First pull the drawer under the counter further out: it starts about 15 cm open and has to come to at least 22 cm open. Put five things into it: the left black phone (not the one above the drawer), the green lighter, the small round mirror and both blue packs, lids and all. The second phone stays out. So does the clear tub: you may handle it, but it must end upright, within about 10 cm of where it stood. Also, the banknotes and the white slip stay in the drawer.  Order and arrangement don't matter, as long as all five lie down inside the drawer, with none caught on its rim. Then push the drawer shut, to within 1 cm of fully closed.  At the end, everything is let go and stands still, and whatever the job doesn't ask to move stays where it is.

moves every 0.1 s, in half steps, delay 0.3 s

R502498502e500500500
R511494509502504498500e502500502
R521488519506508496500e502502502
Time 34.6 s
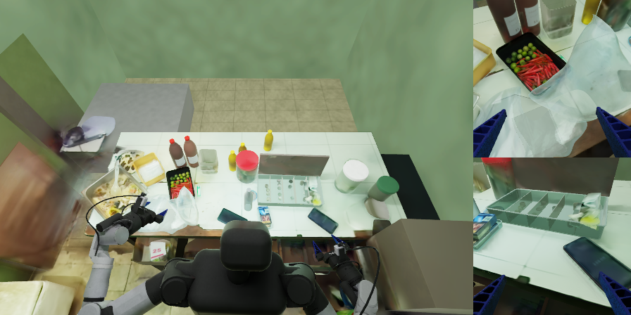C554 R607800337469530590595502531104e594744224 L400769369535559573591497459104e382732254

R530482526510512495500e504502504
R538480532510516493500e506502506
R546480535510520493500e506502506
R554476539510524493500e508504507
R562480536507526492500e509504509
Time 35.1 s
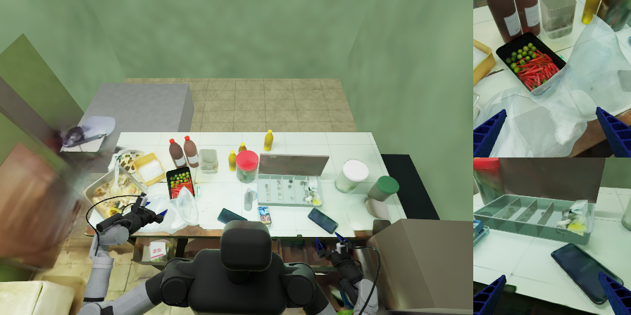C554 R612797341477526594597498524104e595745225 L400769369535559573591497459104e382732254

R568482532506528492500e511504509
R572488528502530494500e511506511
R573496522498532494500e511506511
R573506514496532494500e513506513
R566520506490532497500e513504513
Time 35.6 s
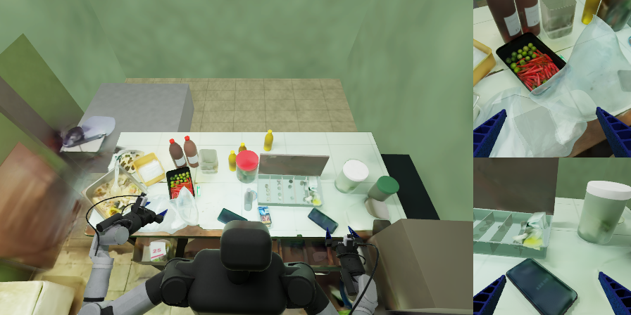C554 R629792349502521598600490500104e597746227 L400769369535559573591497459104e382732254

R560534496482532499500e513504513
R547542489478528501500e513504515
R535556480472526506500e513504515
R522566471468522508500e513506515
R504570466465516510500e513504515
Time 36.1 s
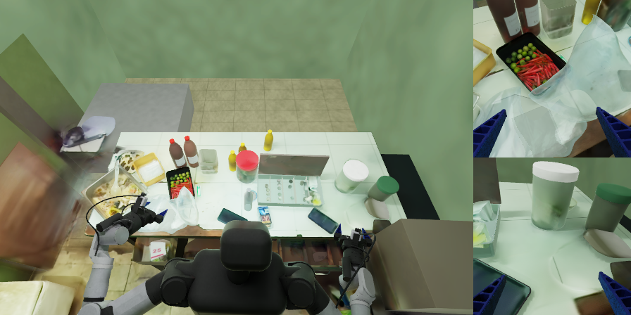C554 R647797350532530590595485472104e600747230 L400769369535559573591497459104e382732254

R489576459461512512500e513504515
R471576454457506515500e513504515
R457574449455502517500e511504515
R445566445457496517500e511504515
R434560442457492519500e511502513
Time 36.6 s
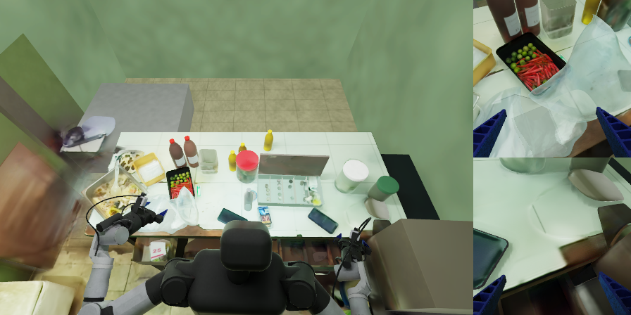C554 R650816340541560569591481462104e603748234 L400769369535559573591497459104e382732254

R428554438457488521500e511502513
R426542440461484520500e509502513
R426530440463484520500e509502511
R428522442465482518500e509502511
R433514448469482518500e507502512
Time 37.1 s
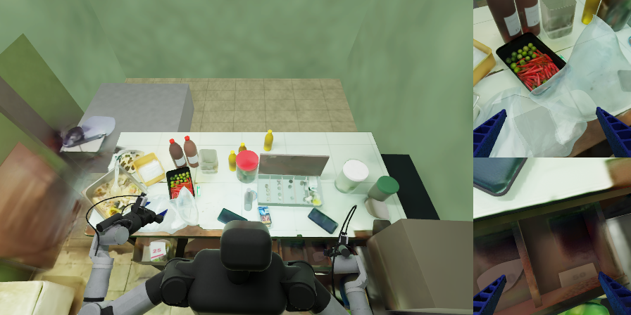C554 R635832324526588540595484475104e606748238 L400769369535559573591497459104e382732254

R441508451475484518500e507502510
R451502459479484513500e504500506
R462500466483486511500e504500506
R471498478489490509500e504500506
R483498487492494504500e502500502
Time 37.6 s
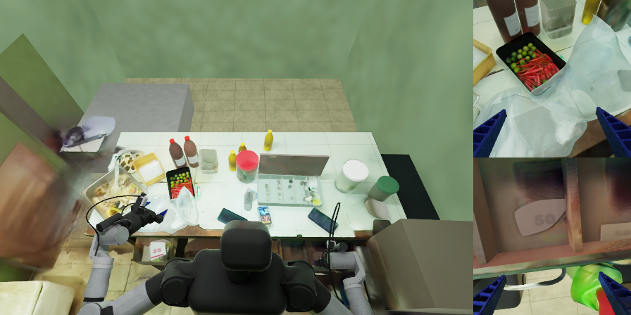C554 R618837310506599516600495493104e608749240 L400769369535559573591497459104e382732254

R492500494e500500502
hold
hold
hold
hold
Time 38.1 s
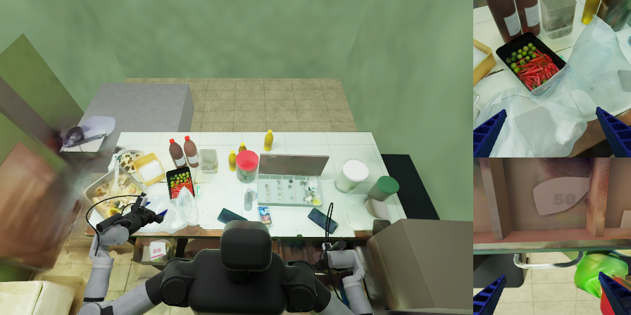C554 R613837305500600508600500499104e608749241 L400769369535559573591497459104e382732254

R498512502502500500460
R496524502502500500460
R496530500500502500460
R496530500500502500475
R498526500500500500487
R498526500500500502486
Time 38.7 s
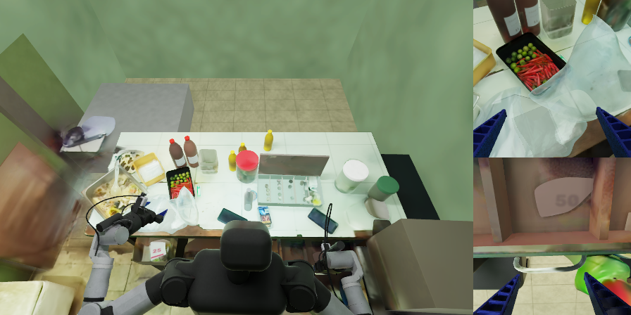C554 R612840306500600509600500499066e608750241 L400769369535559573591497459104e382732254

R500528500500502500489
R502530498500502500493
R500532500
R502532500
R500518500
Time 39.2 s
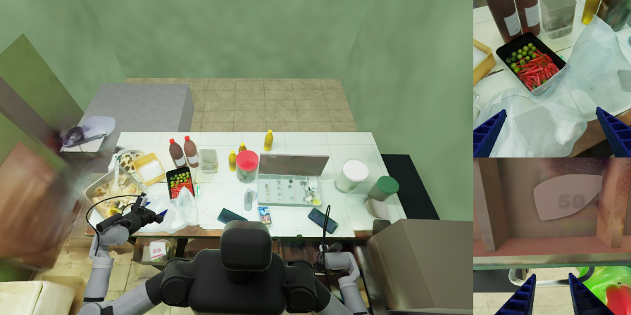C554 R612847306500600509600500499037e607754242 L400769369535559573591497459104e382732254

R501506486
R501502476
R500500468
R500500466
R502502460
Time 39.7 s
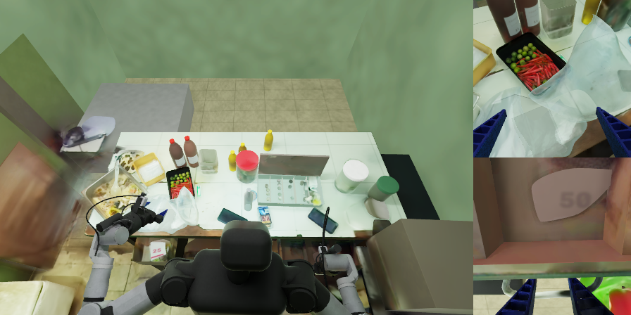C554 R612851305500600509600500499036e605756242 L400769369535559573591497459104e382732254

R502502460
R502502460
R502502466
R502502468
R500502466
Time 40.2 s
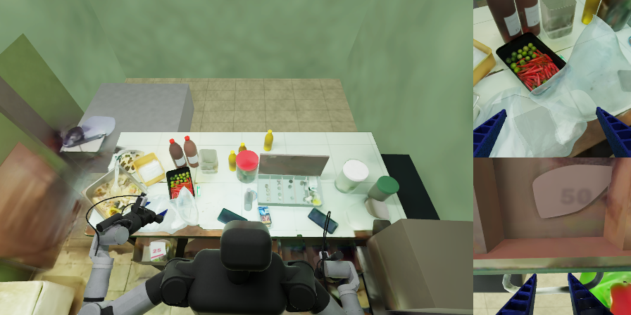C554 R611851298500599510600500500036e603752236 L400769369535559573591497459104e382732254

R500502460
R502502460
R502502460
R500502460
R500502460
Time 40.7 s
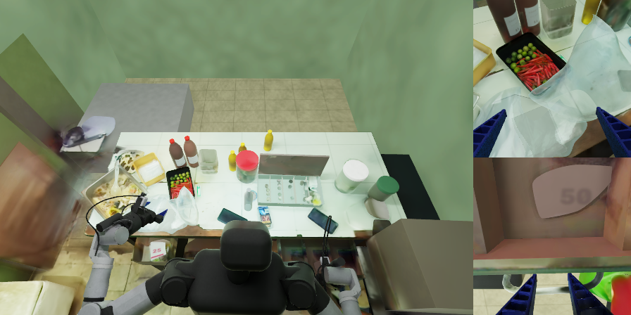C554 R611851291500599510600500500036e600749231 L400769369535559573591497459104e382732254

R500502466
R500502466
R502502464
R502502460
R502502460
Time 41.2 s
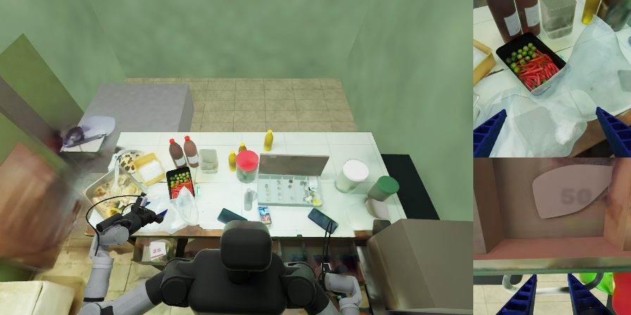C554 R611851284500599510600500500036e597746227 L400769369535559573591497459104e382732254

R502502460
R502502460
R501500458
R500500464
R502462492
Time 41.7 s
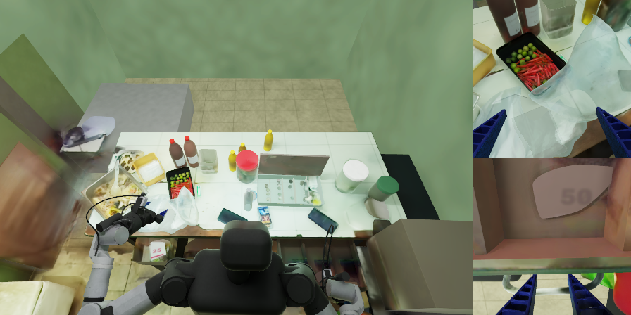C554 R611851278500599510600500500036e594742223 L400769369535559573591497459104e382732254

R503422520
R496414562502498498514
R483426585504498498514
R474432600506496500521
R474432600506496500514
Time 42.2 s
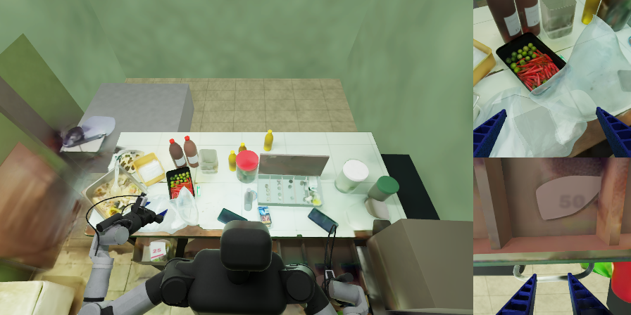C554 R610842277500600509600501498038e594736222 L400769369535559573591497459104e382732254

R474432602506496500522
R476432600506496498515
R488458561506498498508
R497486522
hold
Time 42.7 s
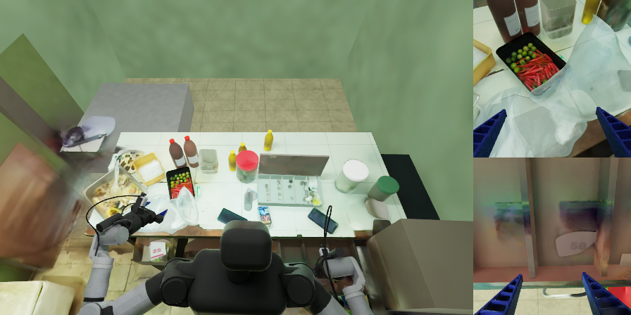C554 R603824300499599512600501499071e605737232 L400769369535559573591497459104e382732254

hold
R498500502e502502504
R491504509500502502500e502510508
R479508519502502506500e505520516
R470512532504502508500e507528522
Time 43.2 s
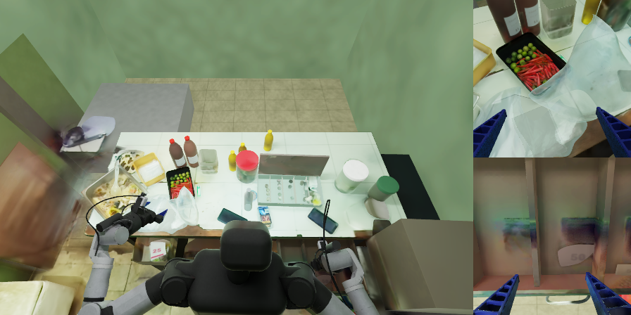C554 R602821305500599514600500500075e609738237 L400769369535559573591497459104e382732254

R460514540504504508500e508538530
R451514549505504510500e508546540
R441514558507504512500e509548546
R436512562507504512500e507550554
R428510567507502512500e508552564
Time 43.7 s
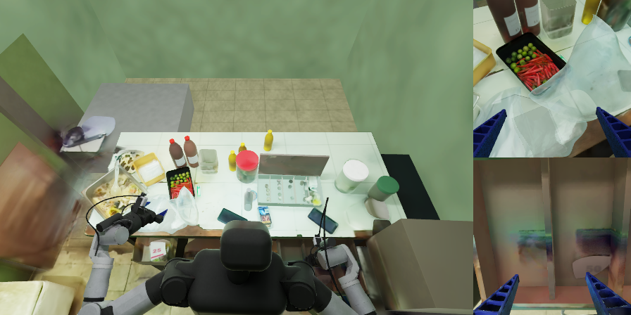C554 R595823312495598517600506498075e611744242 L400769369535559573591497459104e382732254

R422506571507500512500e506550574
R416500571507498512500e503546584
R416496571506496508500e501542590
R416492569506496506500e498536598
R418486565506496504500e494526603
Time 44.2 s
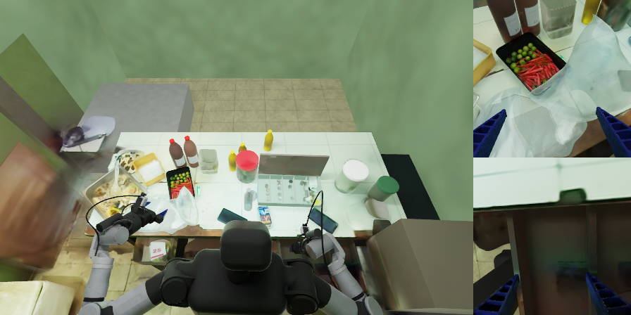C554 R577825329485596522599516496075e613756258 L400769369535559573591497459104e382732254

R424482563506494500500e492518605
R428480561508494498500e488508605
R433478558508494496500e486498603
R443476552510494493500e482490599
R453474551511496489500e482482591
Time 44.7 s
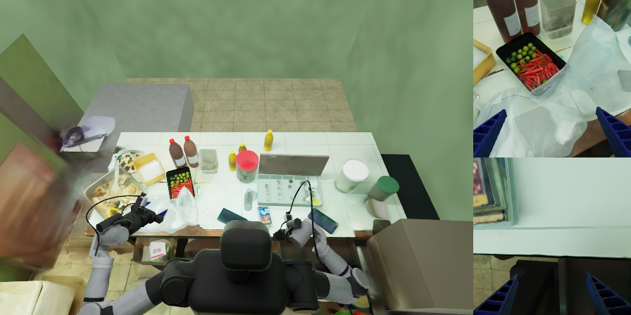C554 R557822345481594527598520500075e612763282 L400769369535559573591497459104e382732254

R459474547511496487500e479476587
R465472544513496487500e479472581
R474472542513498489500e480468569
R480474537513498489500e480468559
R488476535511500489500e481468553
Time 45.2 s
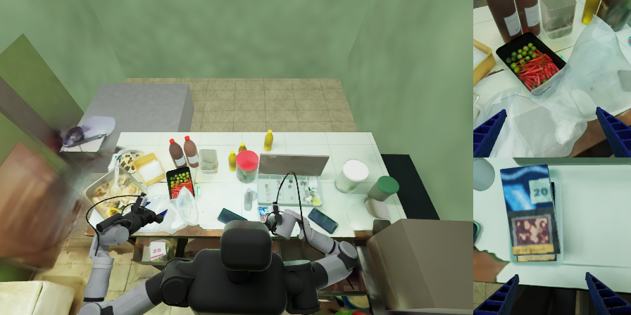C554 R544816358487593535599512504075e607760306 L400769369535559573591497459104e382732254

R492478531511500489500e483470545
R494482526509502491500e484476535
R495488518508502494500e487482525
R499492512e493490512
R500496504e498496504
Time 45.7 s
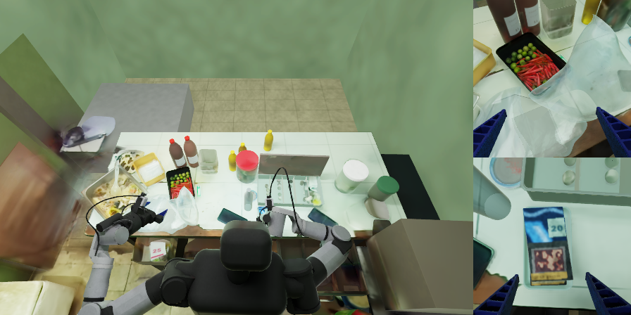C554 R540810366495589544600503505075e603752319 L400769369535559573591497459104e382732254

hold
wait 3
R500512498
R498524494500498500500
R498532492
R500532492500496500500e506498496
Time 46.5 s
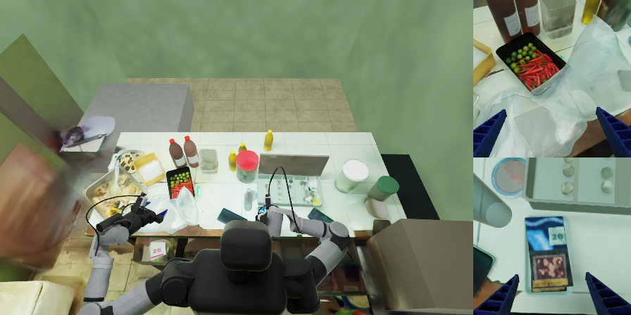C554 R539808368498588547600500505075e602750322 L400769369535559573591497459104e382732254

R500524492e506492500
R504522498
R500526502
R502532500
R500532498
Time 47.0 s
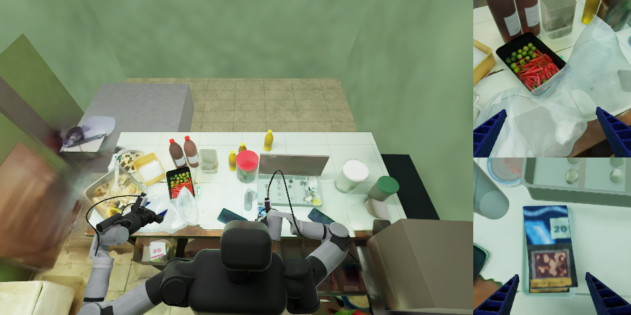C554 R539815366497588547600500507075e602751321 L400769369535559573591497459104e382732254

R500522498
R500512500
R500510502
R500508500500500500468
R500504498500500500468
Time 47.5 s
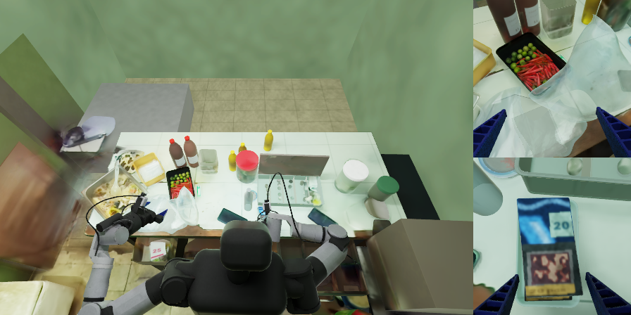C554 R539821366497588547600500507075e602753319 L400769369535559573591497459104e382732254

R498500500500500500479
R500500500500500500485
R500500500500500500485
R500500500500500500485
R500486502
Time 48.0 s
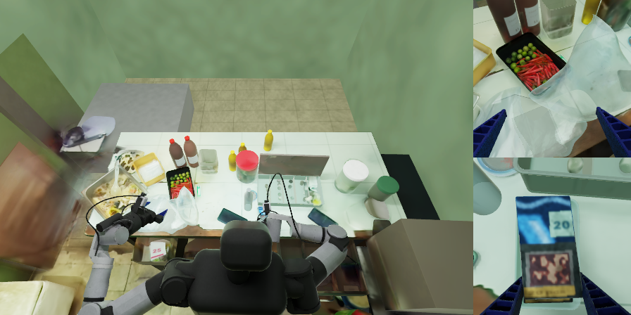C554 R539822366497588547600500507059e603753319 L400769369535559573591497459104e382732254

R500472502
R527436510
R555410513502502500490
R567396522
R563398520502502500490
R537436516
R511476509
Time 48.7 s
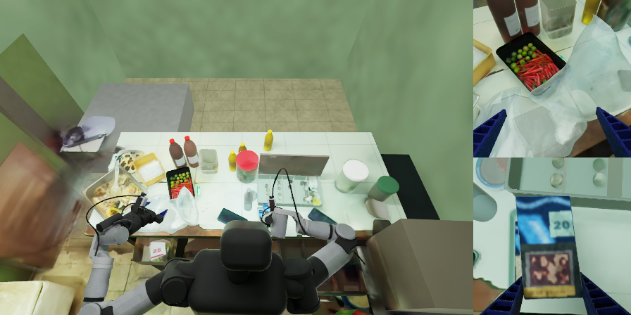C554 R546809367498589546600500506059e607745318 L400769369535559573591497459104e382732254

R498498500
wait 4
R498500502e500502498
R494498504502498502490e500508498
R489496511502494504490e500518496
R485494515502490506490e498528494
R483492519502488506490e496536492
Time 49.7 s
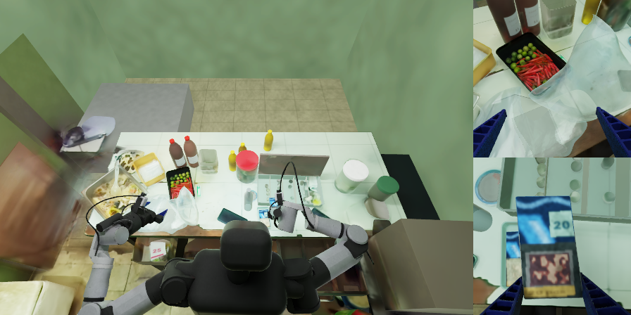C554 R552799369498588547600500505059e612736315 L400769369535559573591497459104e382732254

R483490523504488508490e493544490
R490488527505488510490e493550484
R500488530505490510490e493554476
R512490529507492510490e490558473
R526494528507494510490e490562463
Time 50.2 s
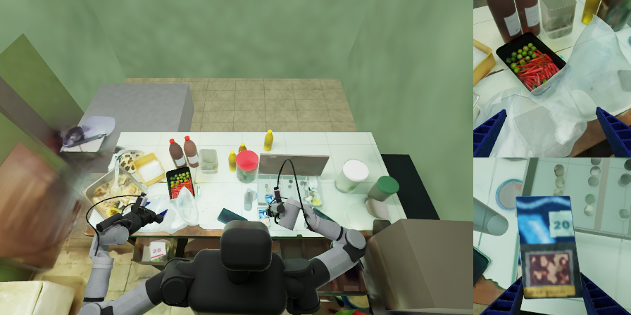C554 R548796374488586549598504517059e611744313 L400769369535559573591497459104e382732254

R546498527507498510490e487564455
R563504522507502510490e485564447
R583514515504506508490e482562439
R604524502502508506490e480560433
R621534487502512504490e477556425
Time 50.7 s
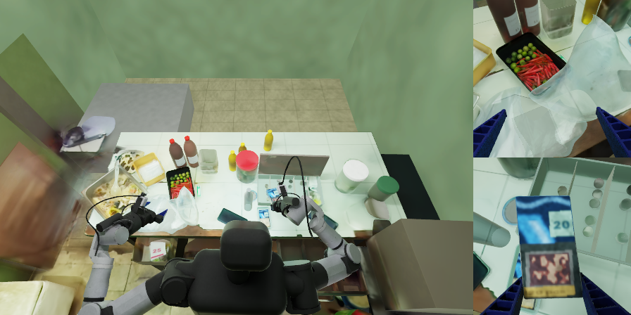C554 R554794382477582553596511525059e609759304 L400769369535559573591497459104e382732254

R634546468500516502490e475550417
R645554447498518498490e473542415
R650560425496520496490e471536414
R648564405494520496490e469528412
R643564387492522494490e467520414
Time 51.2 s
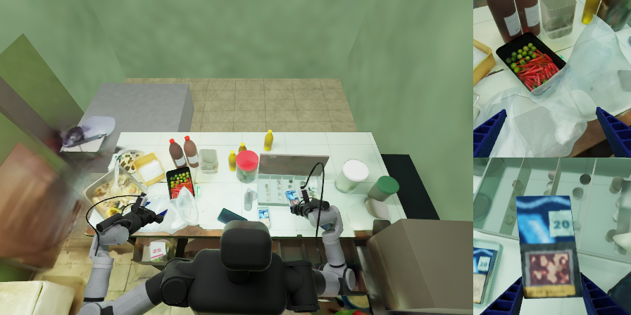C554 R582801379479579557597512520059e603773286 L400769369535559573591497459104e382732254

R632560372490522495490e465514418
R618554363490520493490e465508424
R602548360488518493490e466504430
R586540365488516493490e468500438
R569530378490514495490e473498448
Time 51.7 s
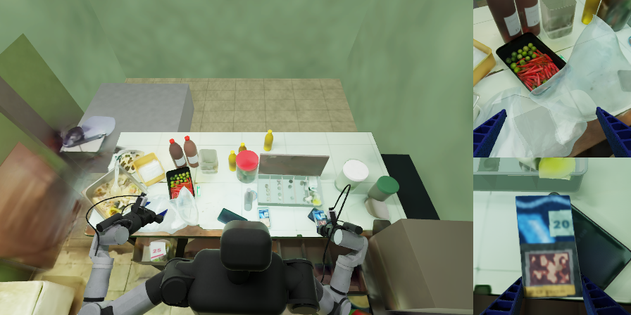C554 R618816353492583555600507504059e595779265 L400769369535559573591497459104e382732254

R552524397492512494490e475496457
R533516422492510496490e482496469
R519510453494506498490e489498483
R507504480e496500492
R500504492
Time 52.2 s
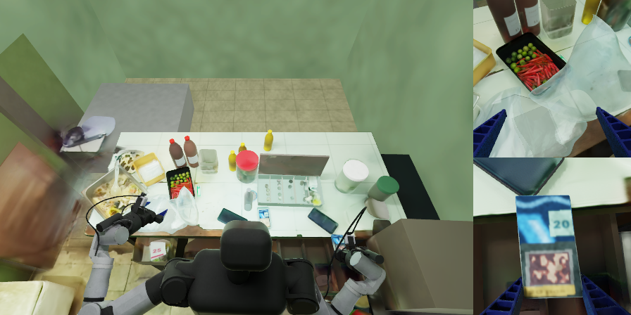C554 R636824323503588548600501492059e588779252 L400769369535559573591497459104e382732254

R498504496
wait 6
R506510502
R512520503
R514526505
R514526505e510492493
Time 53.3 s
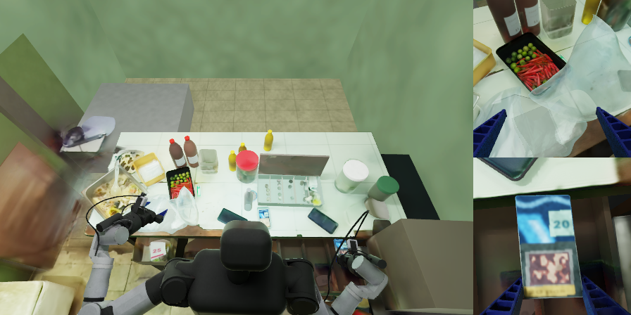C554 R638825319504589546600500490059e587779250 L400769369535559573591497459103e382732254

R514524505e510490493
R510520501
R510520503
R514522507
R516524505
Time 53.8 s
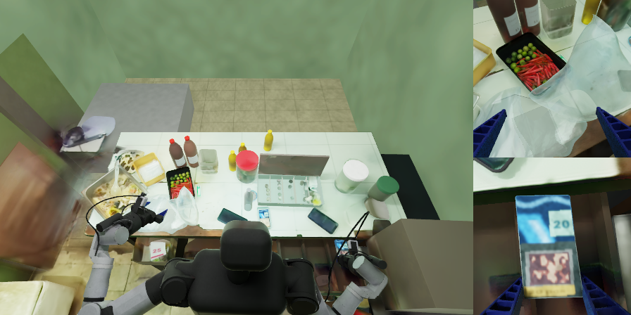C554 R641831320504589546600500490059e588778250 L400769369535559573591497459103e382732254

R516526505
R516526505
R512520505
R508520506
R508524506
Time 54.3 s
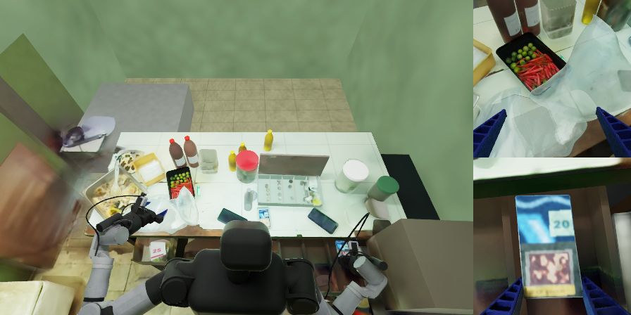C554 R644837320504589546600500490059e589778252 L400769369535559573591497459103e382732254

R508528506
R506520506
R502520506
R502524506
R500530504e502498498
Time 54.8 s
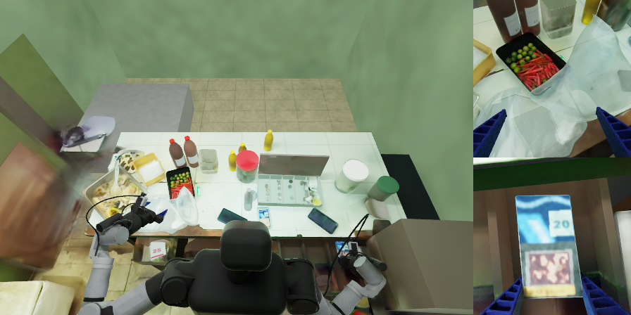C554 R646843321504589546600500490059e590779254 L400769369535559573591497459103e382732254

R498530504e504496496
R500528502
R500528502
R500528504
R500526504
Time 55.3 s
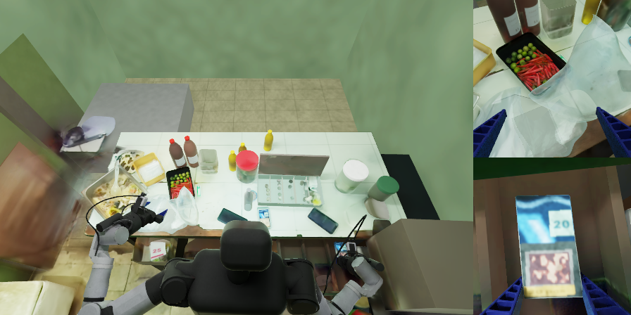C554 R646850322505589546600500490059e590779255 L400769369535559573591497459103e382732254

R500520504
R500514504e510492493
R500508502502500500514e509490491
R502502498500500500512
R502500500500500500510
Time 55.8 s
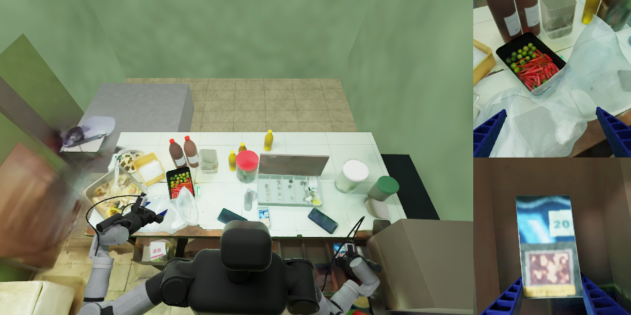C554 R646856323504588546600500490059e590780256 L400769369535559573591497459103e382732254

hold
hold
hold
hold
R500470500
